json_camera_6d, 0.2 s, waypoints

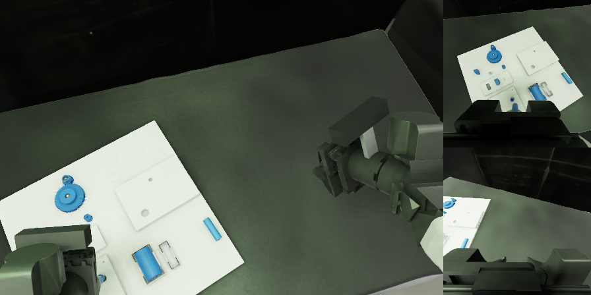R 196 34 671, -46 -27 84, 80 -54 26, 48. L -218 235 610, -3 -13 99, 100 -7 2, 13. Camera 754, 0 -43 -90
{"right": {"position": [0.196, 0.034, 0.671], "rotation": [-0.385, -0.794, -0.471, 0.798, -0.543, 0.263], "gripper": 0.048}, "left": {"position": [-0.218, 0.235, 0.610], "rotation": [-0.068, -0.988, -0.135, 0.997, -0.072, 0.018], "gripper": 0.013}}

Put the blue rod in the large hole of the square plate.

{"right": {"position": [0.196, 0.035, 0.671], "rotation": [-0.383, -0.797, -0.467, 0.799, -0.539, 0.265], "gripper": 0.047}, "left": {"position": [-0.233, 0.266, 0.610], "rotation": [-0.086, -0.983, -0.161, 0.995, -0.094, 0.040], "gripper": 0.000}}
